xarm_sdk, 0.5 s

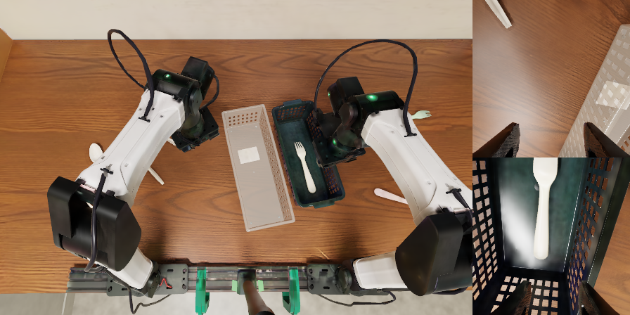R 285 -199 120, -6 4 -100, 27 -96 -5, 33. L 331 120 134, 3 -7 -100, 48 -88 8, 45. Camera 64 32 786, 33 0 -95, 0 -100 0
right.set_servo_cartesian([284.6, -199.0, 120.0, -177.1, 2.6, 16.1])
right.set_gripper_position(306)
left.set_servo_cartesian([331.4, 119.6, 134.5, 175.6, 0.1, 28.5])
left.set_gripper_position(415)

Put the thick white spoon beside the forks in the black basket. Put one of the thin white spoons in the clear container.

right.set_servo_cartesian([270.3, -267.9, 132.8, -178.1, 0.9, 33.2])
right.set_gripper_position(393)
left.set_servo_cartesian([353.1, 163.7, 111.0, 178.3, 1.2, 36.9])
left.set_gripper_position(421)
